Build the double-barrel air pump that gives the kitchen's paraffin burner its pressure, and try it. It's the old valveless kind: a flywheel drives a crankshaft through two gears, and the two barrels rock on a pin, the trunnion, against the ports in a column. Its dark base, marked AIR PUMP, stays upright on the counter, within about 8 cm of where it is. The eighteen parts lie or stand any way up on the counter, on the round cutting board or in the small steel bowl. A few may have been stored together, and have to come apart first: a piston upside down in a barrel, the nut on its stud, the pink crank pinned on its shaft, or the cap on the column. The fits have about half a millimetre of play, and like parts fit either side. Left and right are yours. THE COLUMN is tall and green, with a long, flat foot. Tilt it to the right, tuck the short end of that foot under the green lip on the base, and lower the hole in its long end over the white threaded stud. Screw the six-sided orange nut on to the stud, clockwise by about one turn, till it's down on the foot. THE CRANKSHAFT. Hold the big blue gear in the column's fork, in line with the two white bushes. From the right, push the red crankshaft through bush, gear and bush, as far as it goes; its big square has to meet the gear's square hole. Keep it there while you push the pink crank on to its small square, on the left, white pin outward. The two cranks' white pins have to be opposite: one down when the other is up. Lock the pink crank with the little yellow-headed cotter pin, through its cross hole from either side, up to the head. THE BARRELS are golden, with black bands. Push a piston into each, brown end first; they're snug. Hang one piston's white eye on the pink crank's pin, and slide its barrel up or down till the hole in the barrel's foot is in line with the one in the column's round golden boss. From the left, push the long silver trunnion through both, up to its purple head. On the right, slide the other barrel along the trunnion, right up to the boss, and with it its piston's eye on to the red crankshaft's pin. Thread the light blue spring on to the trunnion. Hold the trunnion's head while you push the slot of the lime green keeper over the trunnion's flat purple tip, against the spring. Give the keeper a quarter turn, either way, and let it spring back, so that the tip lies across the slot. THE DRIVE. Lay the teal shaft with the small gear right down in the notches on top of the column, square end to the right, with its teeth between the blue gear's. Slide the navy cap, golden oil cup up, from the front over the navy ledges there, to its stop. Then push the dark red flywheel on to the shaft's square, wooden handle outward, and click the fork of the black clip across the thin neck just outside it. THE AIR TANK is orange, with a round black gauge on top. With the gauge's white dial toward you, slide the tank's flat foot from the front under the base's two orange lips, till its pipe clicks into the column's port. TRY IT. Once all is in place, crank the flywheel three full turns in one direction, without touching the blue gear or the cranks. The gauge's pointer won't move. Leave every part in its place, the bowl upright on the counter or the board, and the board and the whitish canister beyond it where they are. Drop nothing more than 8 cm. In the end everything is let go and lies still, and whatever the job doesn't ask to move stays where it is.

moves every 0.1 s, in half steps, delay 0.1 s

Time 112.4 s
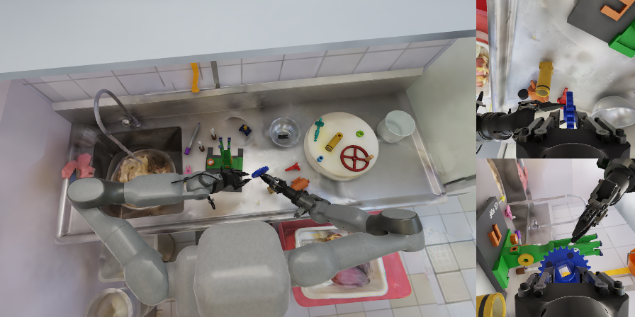C571 R528776326416498554509401510034e635702258 L516770321565571528455505589025e383694282

L497500506
L497500506
L500500504
hold
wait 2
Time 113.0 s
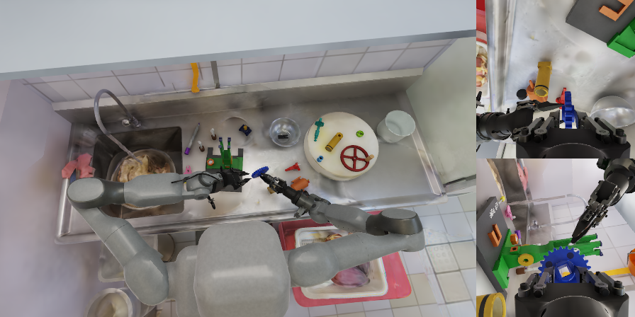C571 R528776326416498554509401510034e635702258 L516770322564571529455505589025e383694282

hold
L505506505
L511514511502500498500
L515520512
L513522508
L513518506
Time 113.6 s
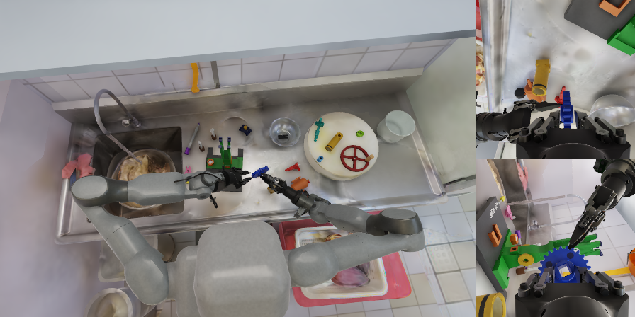C571 R528776325416498554509401510034e635702258 L519772324565570530455504589025e385695284

L509516507
L507512505
L505510505
L506510503
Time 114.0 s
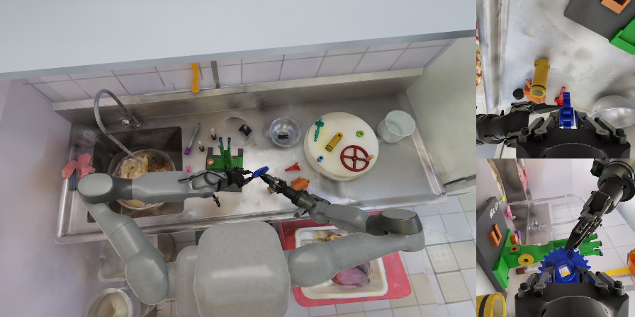C571 R528776325416498554509401510034e635702258 L521774325565570530455504589025e387697287

L504510502
L504510500
L506510503
L504508500500500500476
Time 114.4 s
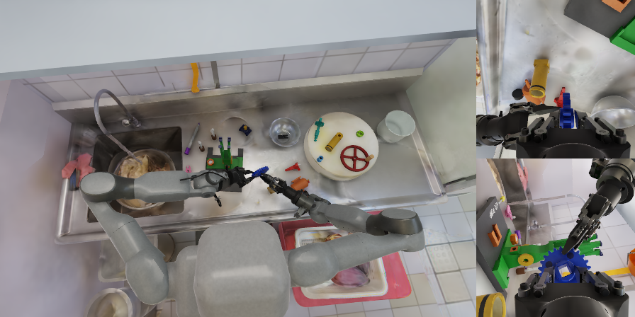C571 R528776325416498554509401510034e635702258 L522775325565570530455504589025e389698288

L500504500500500500476
L498504500500500502485
L498502500500500502489
L498502500500500500489
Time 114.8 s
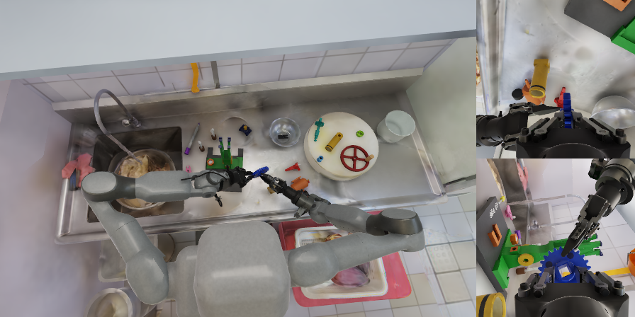C571 R528776325416498554509401510034e635702258 L523776326565570530455504589012e389698288

L498502500500500500489
hold
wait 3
R500500502500502500514
R500500502500502500513
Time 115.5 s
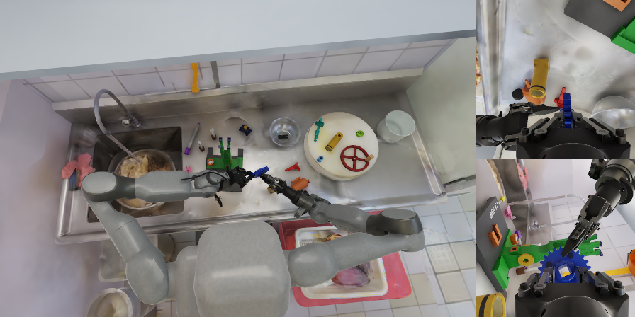C571 R528776325416498554509401510034e635702258 L523776326565570530455504589012e389698288

R500500500500500502512
hold
hold
hold
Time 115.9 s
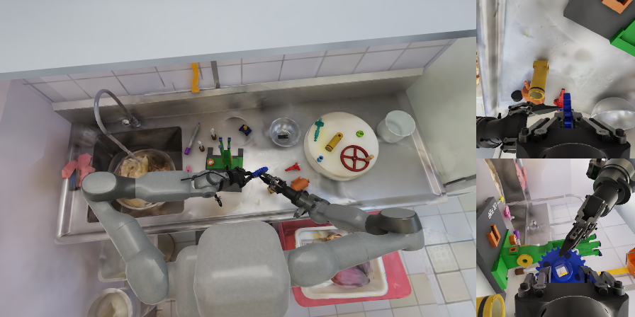C571 R528775325416497554509401509046e635702259 L522776326565570530455504589012e389698288

hold
R511502495
R520500488
R528500483
R530500485
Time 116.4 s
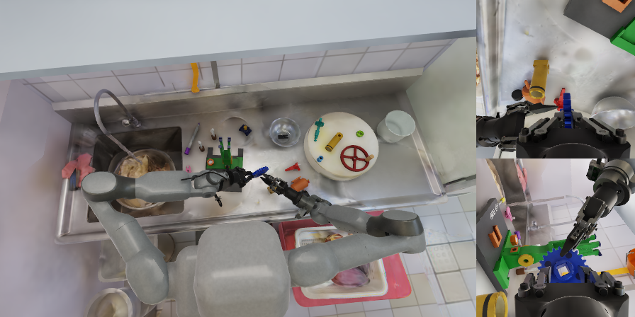C571 R530776323416497553509401510046e636702255 L522776326565570530455504589012e389698288

R526500487
R521500490
R517500492
R515500494
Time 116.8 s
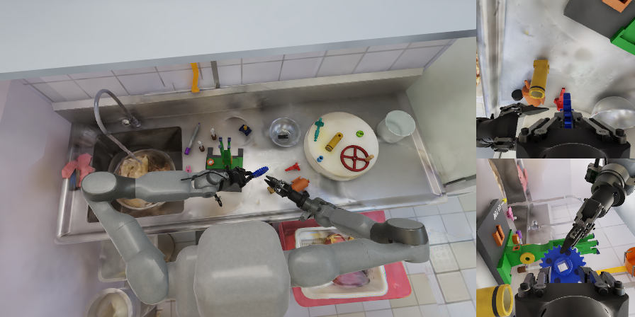C571 R534776321416497554509401510046e637702250 L522776326565570530455504589012e389698288

R513500493
R513500491
R513500491
R511500495
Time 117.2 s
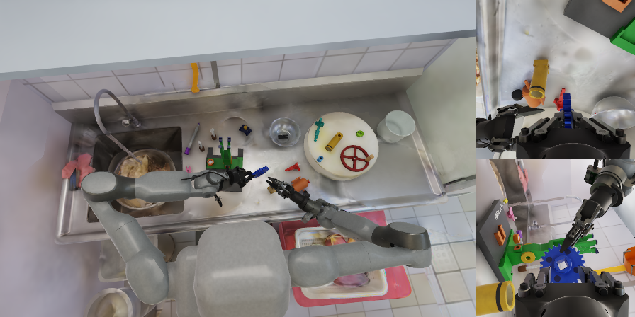C571 R536776320416497554509401510046e638702247 L522776326565570530455504589012e389698288

R506500497
hold
hold
hold
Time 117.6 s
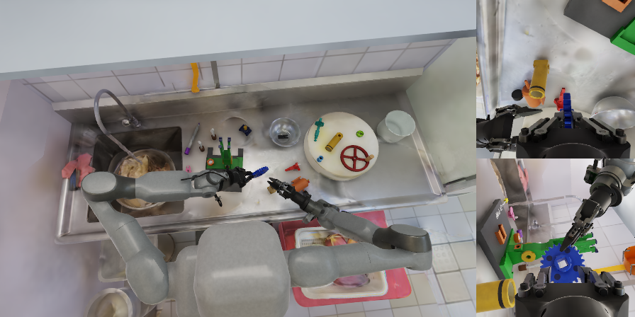C571 R537776319416497554509401510046e638702245 L522776326565570530455504589012e389698288

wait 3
R500494498495500505500
R500488496490500513500
R515484508479506522500
R526484515470510529500
R560502541466516518500
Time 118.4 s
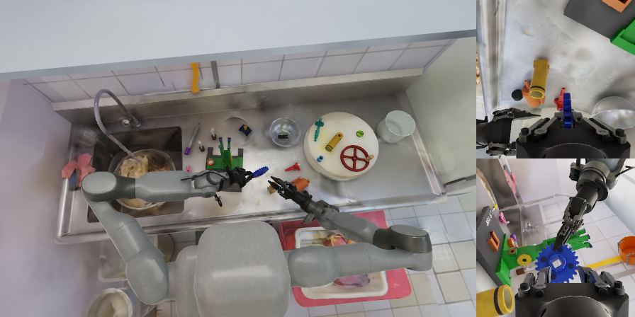C571 R540772321419493558524406522046e638702241 L522776326565570530455504589012e389698288

R581520562463520506500
R598528574463516490500
R591534567462506483500
R576540553463492469500
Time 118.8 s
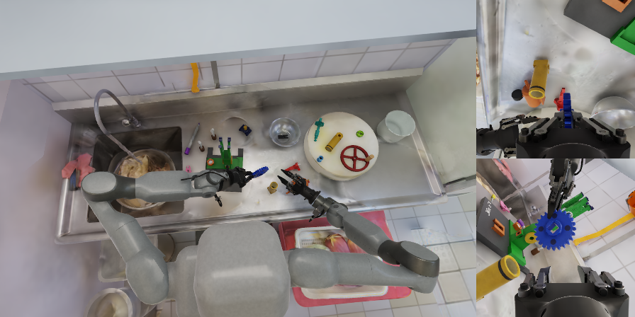C571 R555781332423515562523416549046e639703230 L522776326565570530455504589012e389698288

R552556536463476459500
R541554529461468453500
R537552529461466451500
R532538532462466449500
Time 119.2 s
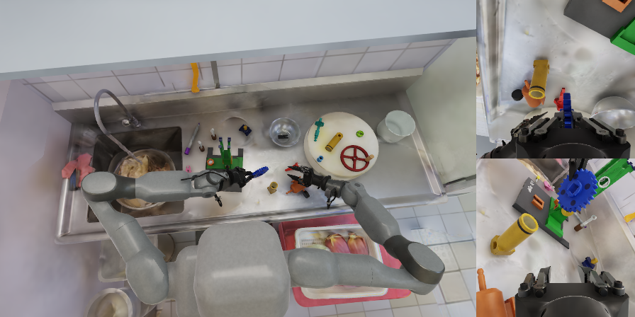C571 R565795336425555536486433573046e638702235 L522776326565570530455504589012e389698288

R532530536462468447500
R525510543460472447500
R521500547456476444500
R514496556457492453500
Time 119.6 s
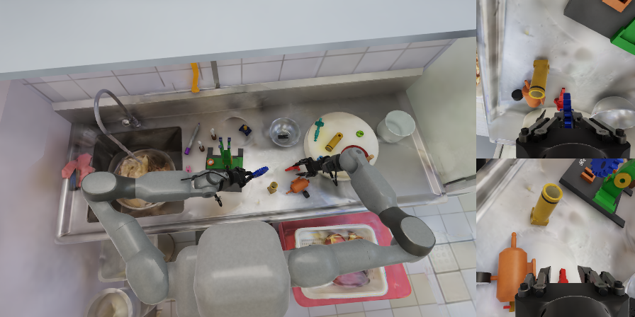C571 R574801339446584504455467583046e636702253 L522776326565570530455504589012e389698288

R509500561460508461500
R527522547472526479500
R540538537483536492500
R547538512490530499500
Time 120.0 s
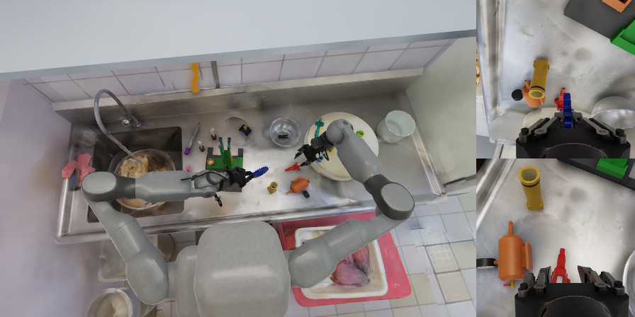C571 R580804350464592487464499593046e627700276 L522776326565570530455504589012e389698288

R532528502498518502500
R512512499500508504500
R507506495
hold
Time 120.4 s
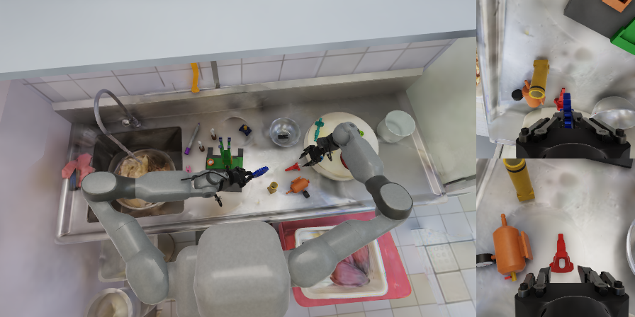C571 R585807350462592489471500596046e628701276 L522776326565570530455504589012e389698288

R496502498
R496502498
R496502498
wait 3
R496510498
R493520495
R489534493
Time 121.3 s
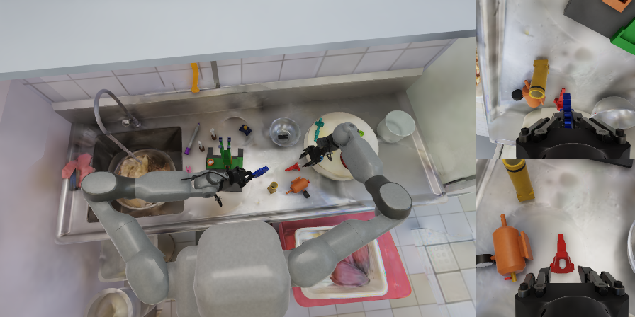C571 R584809350461592489471500596046e627701276 L522776326565570530455504589012e389698288

R483542490
R485538490
R487530490
R495516495500500498460
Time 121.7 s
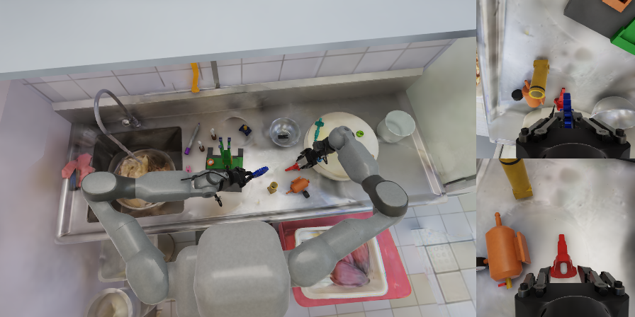C571 R581815349461591489471500596046e626702278 L522776326565570530455504589012e389698288

R498506496500500498460
R498500498500500500465
R500500498500500500469
R500500500500500500469
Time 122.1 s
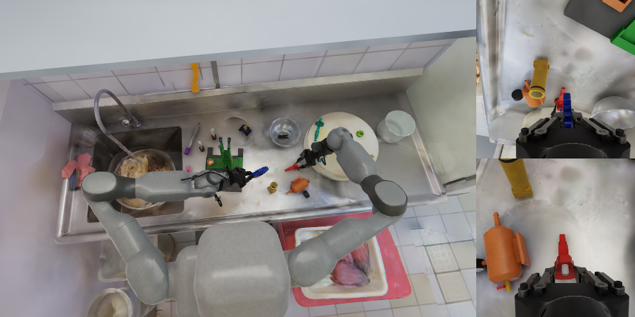C571 R581816349462592488471500596032e626703278 L522776326565570530455504589012e389698288

R500500500500500500469
R500490500
R500478500
R500458502
R500444504
R497448508
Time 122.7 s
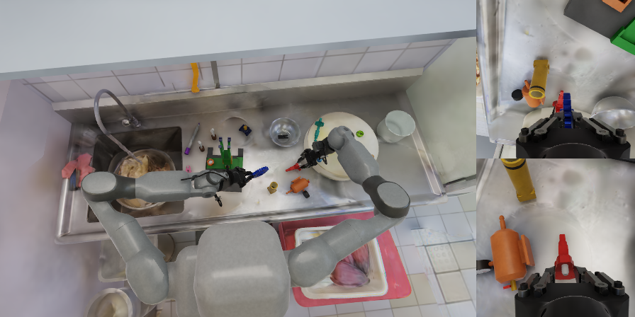C571 R581812348462592487471501596032e627702277 L522776326565570530455504589012e389698288

R497458508
R498478504
R497490506
R498496504
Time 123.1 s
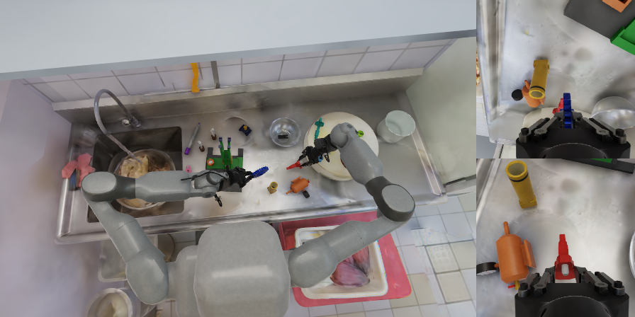C571 R581805348462592488471501596032e628700275 L522776326565570530455504589012e389698288

R498496504
R498496504
R498496504
R498496502
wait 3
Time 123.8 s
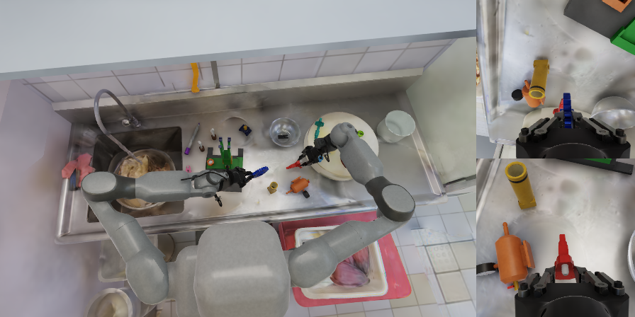C571 R581805348462592488471500596032e628700274 L522776326565570530455504589012e389698288

hold
R490494501500502502490 L495498487498496502490
R478486501500504504490 L489496477494494503490
R447468502499508510490 L476488449487488505490
R423454501498510516490 L464480433483480508490
R401440504498512520490 L451472424482466512490
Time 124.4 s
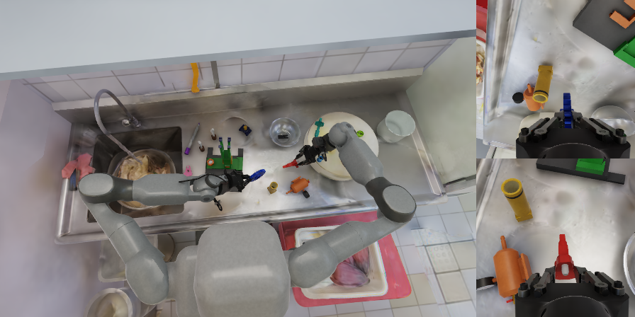C571 R571799348455589489477500597032e629699274 L517775317559575530445510583012e388696287

R393434505498516520490 L440468432486454516490
R387430505498516520490 L434468464492448519490
R385428502497514522490 L432470496497444522490e537484531
R385430504498514520490 L436472533500442518490e542484533
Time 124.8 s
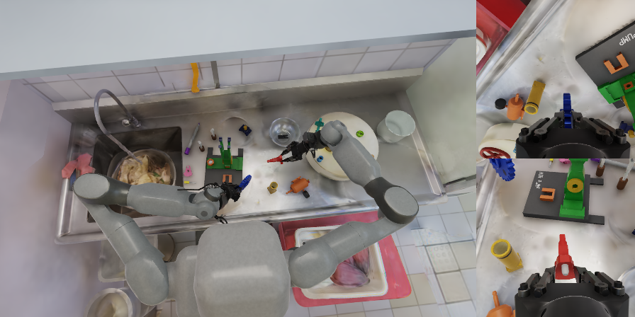C571 R549786349441581494490500599032e629698274 L502769311532585542416505554012e390692288

R385430504498514518490 L444474548499442512490
R383428504500512516490 L443476574499440508490
R383428504502512516490 L448478584502442504490e531458514
R393442501503508512490 L460486586502456502490e521454507
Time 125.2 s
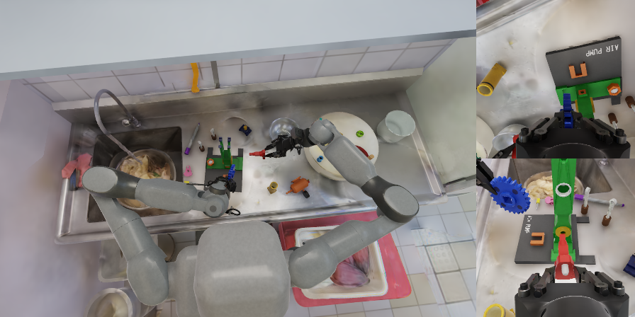C571 R526772351432573500501501600032e627697276 L491765322508587549401501515012e397688293

R408458497501504508490 L468490583502472502490
R432480498 L482496564502484500490
R452494498 L492498547502494500490e508464497
R478502499 L499502524e508464497
